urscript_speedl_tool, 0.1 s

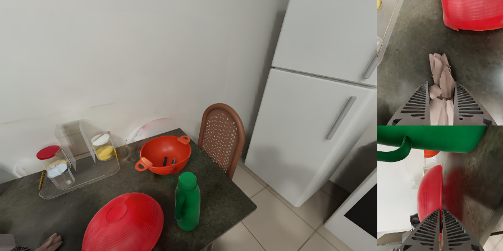R -123 610 186, -77 19 61, 15 98 -12, 3. L -535 643 185, 3 92 39, 67 27 -69, 59. Base. Camera 679, 0 53 85, 100 0 0

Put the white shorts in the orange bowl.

speedl(in_tool([0.000, 0.000, 0.000, 0.00, 0.00, 0.00]), a=5) # right
rq_move(255) # right
speedl(in_tool([0.006, -0.003, -0.009, 0.01, 0.03, 0.04]), a=5) # left
rq_move(217) # left
set_base([0.000, 0.000, 0.00])
